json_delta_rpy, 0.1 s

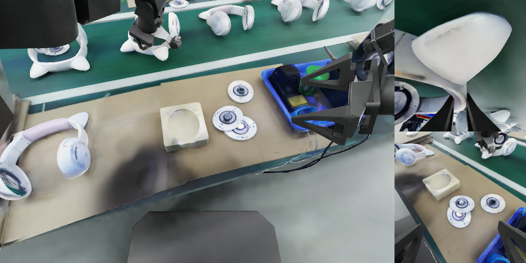R 427 -166 153, 37 78 -50, 90 -43 0, 99. L 761 204 34, 27 39 -88, -94 31 -15, 15. Base. Camera 220 27 397, 50 0 -87, 0 -100 0

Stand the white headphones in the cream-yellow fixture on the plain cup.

{"left": {"position": {"x": -7.0, "y": -3.8, "z": 14.3}, "rotation": {"roll": -2.2, "pitch": 0.1, "yaw": 1.4}, "grip": 0.00}}
